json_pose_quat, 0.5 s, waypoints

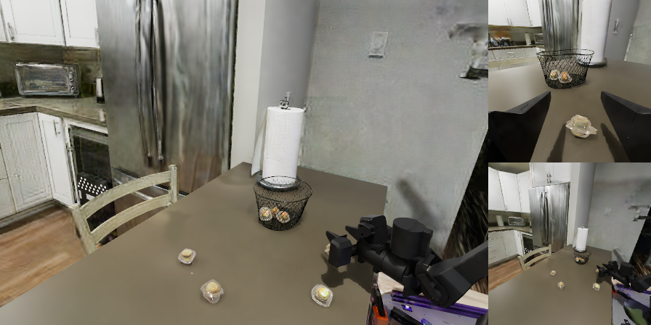R 321 -148 82, 83 -55 -10, -56 -83 -2, 63. Camera 249 542 496, 43 -83 -35, -88 -48 6
{"arm": {"position": [0.321, -0.148, 0.082], "rotation": [0.188, 0.708, -0.224, 0.643], "gripper": 0.063}}

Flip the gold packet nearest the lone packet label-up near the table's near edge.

{"arm": {"position": [0.346, -0.165, 0.056], "rotation": [0.150, 0.812, -0.269, 0.495], "gripper": 0.064}}
